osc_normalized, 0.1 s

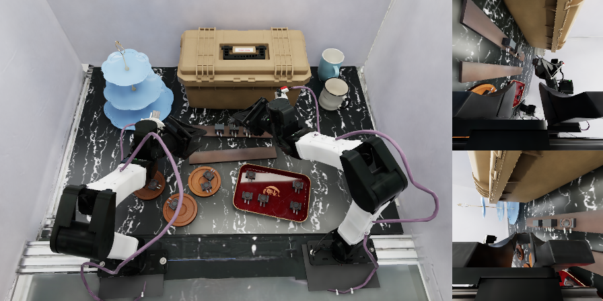R 413 -28 134, 76 51 -40, -6 -55 -83, 30. L 340 108 142, 66 -65 -37, 21 -31 93, 54. Camera -164 50 946, 49 -3 -87, -5 -100 0

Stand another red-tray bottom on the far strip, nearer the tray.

[0.012, -0.019, -0.009, -0.114, 0.011, -0.002, 0.58, -0.034, 0.051, -0.014, 0.083, 0.046, 0.057, -0.22]
